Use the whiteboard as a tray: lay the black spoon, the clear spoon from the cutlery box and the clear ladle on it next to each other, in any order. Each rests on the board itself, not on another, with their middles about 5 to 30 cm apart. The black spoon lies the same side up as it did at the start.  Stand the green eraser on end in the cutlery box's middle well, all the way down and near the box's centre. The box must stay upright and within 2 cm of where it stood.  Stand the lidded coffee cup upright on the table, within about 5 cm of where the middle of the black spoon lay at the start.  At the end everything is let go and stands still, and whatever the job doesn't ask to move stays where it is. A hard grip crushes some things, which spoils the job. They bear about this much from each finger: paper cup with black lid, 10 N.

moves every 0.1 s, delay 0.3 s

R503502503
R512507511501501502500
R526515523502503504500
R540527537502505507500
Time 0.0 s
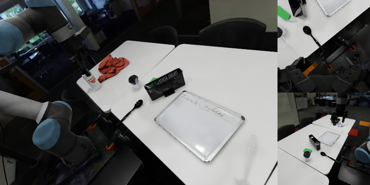C538 R415561385499600499501499400085

R553541551503507510500
R563557564503508513500
R567574574503510515500
R551562559502508512500
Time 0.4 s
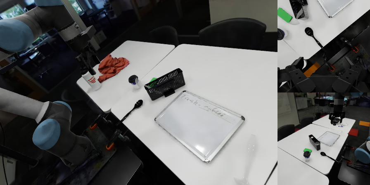C538 R424566393494600501497500400085

R549573562502508512500
R544582563501508512500
R541593566501509513500
R535597564500509513500
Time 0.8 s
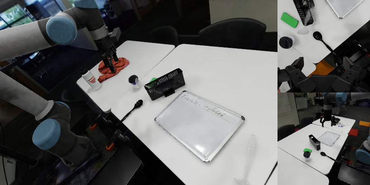C538 R438582409483598504490502401085

R526590555500508512500
R517572542500506509500
R509549527500504506500
R504529516500502504500
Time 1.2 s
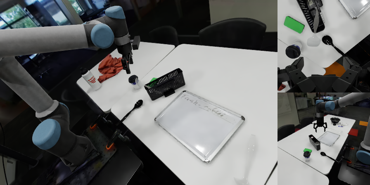C538 R447601422474597505483501401085

R501516508
R500508504
R499504502
R499503502
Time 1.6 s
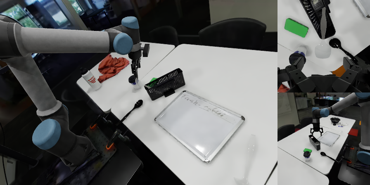C538 R449612428470595506480500402085

R499502501
hold
hold
hold
